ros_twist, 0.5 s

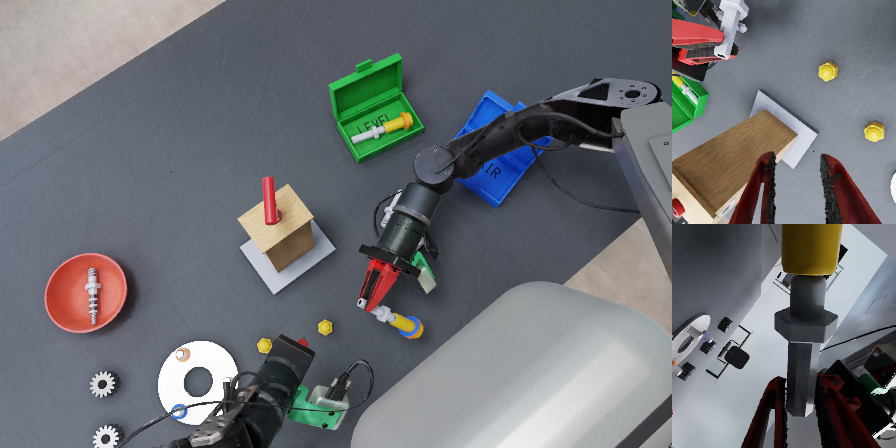R 271 -36 152, -39 91 -15, -58 -11 81, 13. L 275 89 207, 22 -47 -85, -32 79 -52, 28. Camera 222 61 919, 21 -17 -96, -63 -77 0

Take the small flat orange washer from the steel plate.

right_twist: {linear: {x: 0.007, y: -0.204, z: 0.014}, angular: {x: 0.02, y: -1.53, z: 0.73}}
right_gripper: {position: 0.000}
left_twist: {linear: {x: 0.151, y: 0.185, z: -0.025}, angular: {x: 0.35, y: 0.33, z: 0.44}}
left_gripper: {position: 0.037}
